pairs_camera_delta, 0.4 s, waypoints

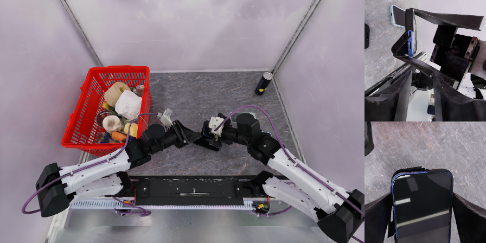R 124 40 736, -77 -18 61, 31 -94 12, 79. L 57 57 678, 82 -35 45, 32 -36 -88, 26. Camera 851, -3 -49 -87

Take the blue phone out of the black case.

R: grip=-13 | L: position x=-2 y=+6 z=+7 rotation rx=+1.5 ry=-1.4 rz=+1.9 grip=-1
